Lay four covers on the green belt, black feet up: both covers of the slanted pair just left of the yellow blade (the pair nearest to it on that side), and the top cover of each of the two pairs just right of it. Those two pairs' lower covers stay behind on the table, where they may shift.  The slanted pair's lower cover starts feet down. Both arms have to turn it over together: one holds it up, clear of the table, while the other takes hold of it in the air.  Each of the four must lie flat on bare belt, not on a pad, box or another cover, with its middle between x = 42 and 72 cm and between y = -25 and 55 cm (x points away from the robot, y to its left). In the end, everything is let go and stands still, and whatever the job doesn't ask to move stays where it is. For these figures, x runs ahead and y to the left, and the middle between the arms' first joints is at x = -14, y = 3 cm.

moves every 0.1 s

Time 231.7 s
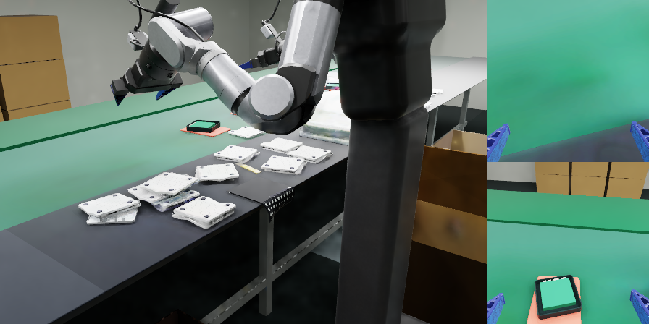C520 R502557646417525550550497586103e612555574 L435561524451558565580500560104e516548446

R503504490501496498500
R507508481501493497500
R512515469502488494500
R514518460503483491500e546485525
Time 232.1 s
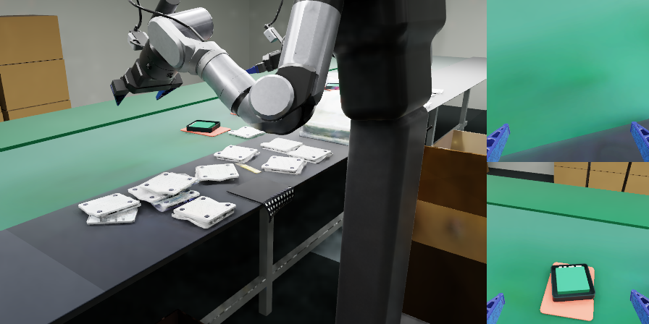C520 R505561636412529538538493592103e620553577 L435561524451558565580500560104e516548447

R516521455504477489500e550475538 L509505503498497497500
R517522450505473487500 L518511506495494494500
R518523452505473487500 L528516513492491490500
R517521454504473487500 L534519515490488487500
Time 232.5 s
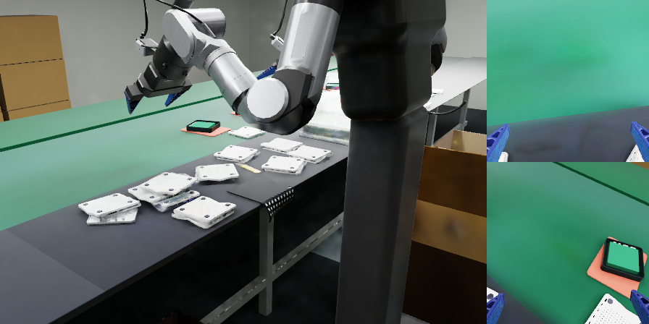C520 R511570615410544505498484599103e636541593 L443568525451570551571498571104e514549452

R517521457504473487500 L538519518489486484500
R516519458505473487500 L538520518487484482500
R516520460505473487500 L537519518486484482500e450477521
R516519459505473487500 L536520517486484481500e424449500
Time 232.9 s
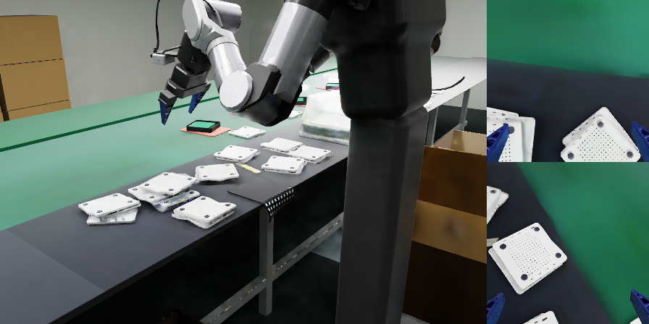C520 R517577598422558477461483590103e636530606 L457575532461587531554494584104e506549464

R516520460505473487500 L533523509487479487500e429442501
R516520458504473487500 L534525508489475493500e448452518
R517522457505473487500 L537528508493471500500e466466529
R516522455504473488500 L536528510496469507500e477473541
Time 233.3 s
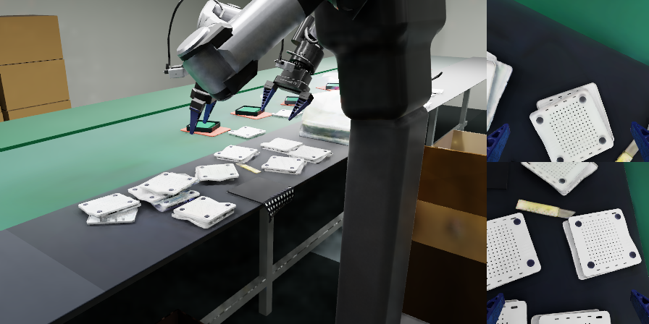C520 R525587578453575454422490562103e623528613 L472585537465593507518499598104e485531471

R514524456503476490500 L535530510498471509500e487482547
R512527462503480491500 L532531510499473509500e496488551
R510527470502485492500 L525531509499480507500
R506525479501488494500 L517527506499487505500
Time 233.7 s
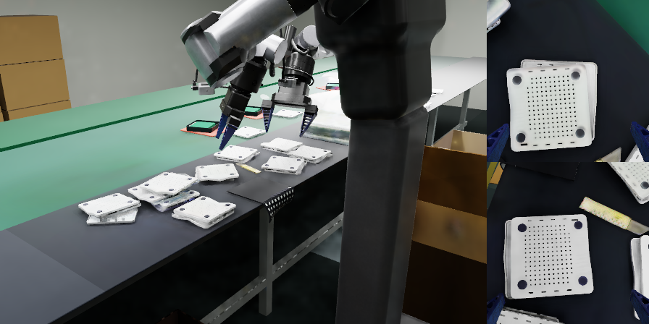C520 R530598564477581447408499538103e610532612 L483597541455589493484500599104e484528487

R504521488501494497500e486501499 L510522502499492503500
R502517492e495499501 L507518501e501497512
R502510498 L503510500e496492507
R501504502 L498501500
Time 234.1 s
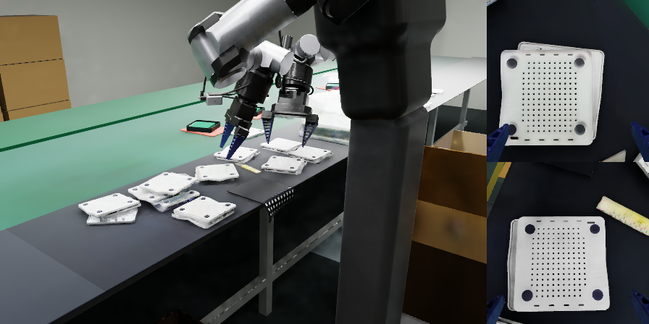C520 R531603561480582446406500535103e607533612 L486602541454588490480500598104e486529492

hold
hold
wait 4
R503505494501500503500 L500505492497500499500
R506510487502500507500 L501509484493501498500
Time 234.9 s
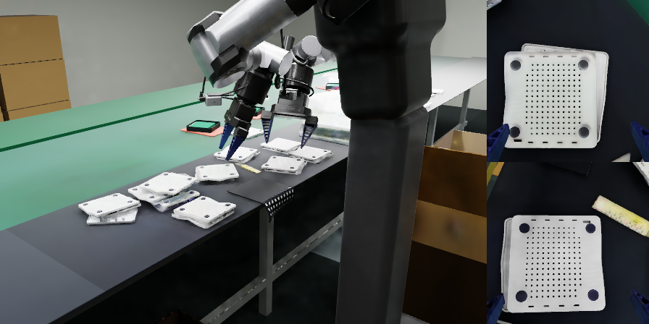C520 R530605560476582448407495535103e609533611 L486603539455588488480503598104e486529492

R509514486502501506500 L501513486492501499500
R506515491502501505500 L500514492493501499500e498491513
R503513496e503496503 L501513497496501499500e496488513
R503511497e497493507 L496509501
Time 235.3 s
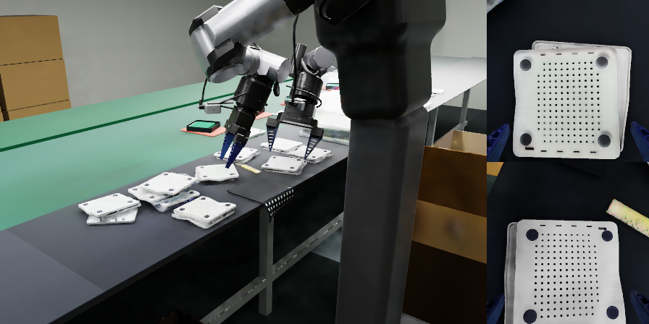C520 R532610557471581450407489536103e613535610 L486609536456588482481511598104e486527495

R501510502 L499509499
R501508501 L501508500
R500506500 L501507499e497492506
R499505498e494495505 L501506499e496489507
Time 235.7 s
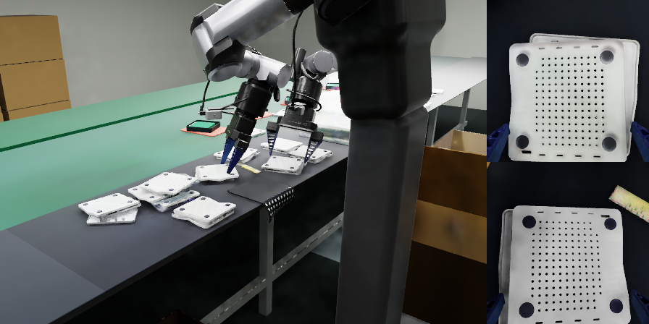C520 R532613558471582450407489536103e612534611 L487612536456588481481511598104e486526496

R497503497e491493507 L498502498
R497501501 L500501496
R496501503 L501500495
R496500502500499500500 L502500495500501500500e495491502
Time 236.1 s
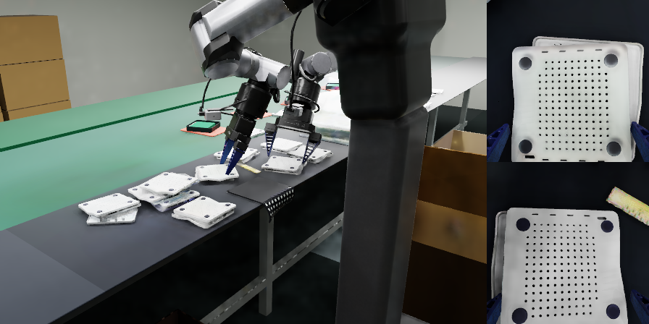C520 R531614558471582450407489536103e609532612 L486613535456588481481511598104e485524496

R496501500499499498500e487493506 L501501496502502500500e493489500
R497501498498499496500e482492506 L499501498505502501500
R497502500498498495500 L500502497505501501500
R497503500498498495500 L502503497505502501500
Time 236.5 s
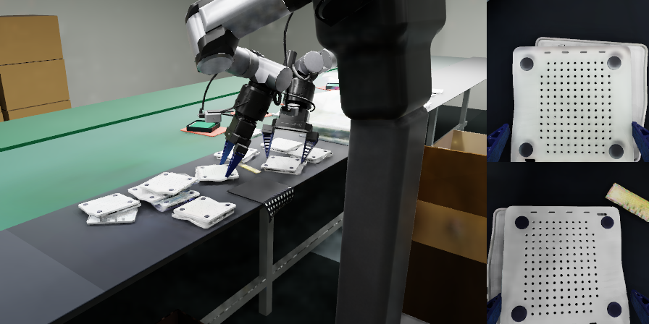C520 R530615559477582448406495534103e604530614 L486613534454588488482504598104e482522494

R496503497498499495500 L501503497505502501500
R497502497498499496500 L502504496504501500500e496495495
R497501497499499498486e489495502 L502502498502501500486e497494500
R498500497500500499486e491494503 L500499500500501500486
